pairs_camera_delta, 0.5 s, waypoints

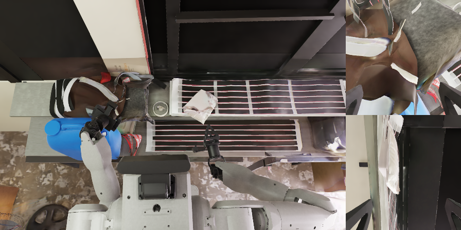R 181 75 1274, -20 -92 33, -1 -33 -94, 89. L -297 -8 1204, 21 -36 91, 81 58 4, 88. Camera 1580, 0 -33 -94

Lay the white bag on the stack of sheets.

done
